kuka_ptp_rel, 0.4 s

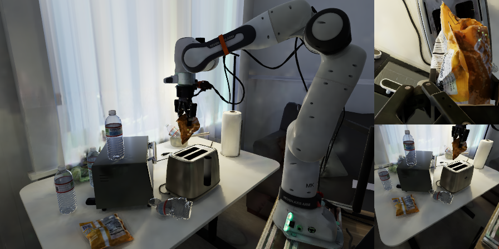R joints 11 -17 -6 -128 -4 113 -60, 467 33 326, 1 1 -100, -93 37 -1, 60. Camera -53 797 567, 53 -80 -26, -83 -55 0

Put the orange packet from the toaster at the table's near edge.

PTP_REL {A1 -0.05, A2 -0.04, A3 0.07, A4 0.05, A5 0.01, A6 -0.10, A7 0.01}
GRIP(59.6)
